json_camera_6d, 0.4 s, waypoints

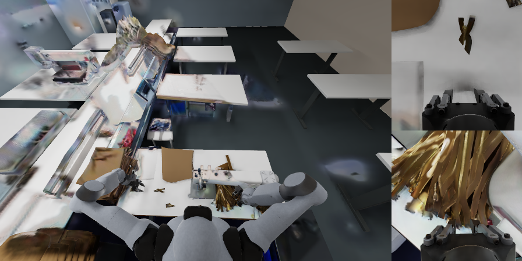R 338 555 1143, 4 52 85, 73 -60 33, 27. L -438 488 1234, 36 60 71, 2 76 -65, 42. Camera 1266, -2 -65 -76
{"right": {"position": [0.338, 0.555, 1.143], "rotation": [-0.684, -0.609, 0.402, 0.729, -0.597, 0.335], "gripper": 0.027}, "left": {"position": [-0.438, 0.488, 1.234], "rotation": [0.935, -0.244, -0.259, 0.018, 0.760, -0.650], "gripper": 0.042}}

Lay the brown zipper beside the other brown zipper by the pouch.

{"right": {"position": [0.339, 0.553, 1.136], "rotation": [-0.684, -0.609, 0.402, 0.729, -0.597, 0.335], "gripper": 0.000}, "left": {"position": [-0.436, 0.483, 1.226], "rotation": [0.935, -0.244, -0.258, 0.020, 0.760, -0.649], "gripper": 0.042}}
